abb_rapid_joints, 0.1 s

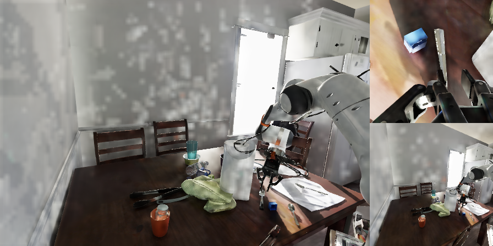R joints -33 44 -25 -99 40 103 -3, 372 -374 62, 4 60 -80, 96 19 19, 30. Camera 174 570 572, 61 -77 -20, -78 -62 3
MoveAbsJ [-32.9,44.3,-25.2,-99.4,40.0,102.5,-3.2], vmax, fine, tool0;
g_MoveTo 29.7;

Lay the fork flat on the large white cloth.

MoveAbsJ [-33.0,46.0,-25.3,-97.6,40.0,102.3,-0.9], vmax, fine, tool0;
g_MoveTo 30.3;
